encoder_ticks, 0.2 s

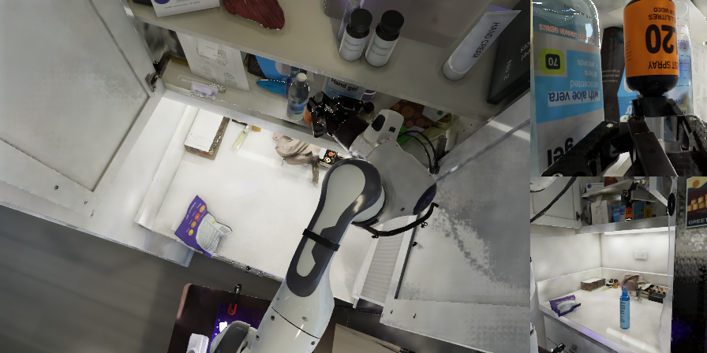R joints -40 1 19 -82 64 112 -74, 674 -51 651, 69 64 -35, -68 74 0, 25. Camera 224 -11 1433, 29 6 -95, 19 -98 0
1596,2055,2266,1118,2771,3317,1210,25

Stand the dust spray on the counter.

1578,1957,2242,1011,2817,3294,1179,0
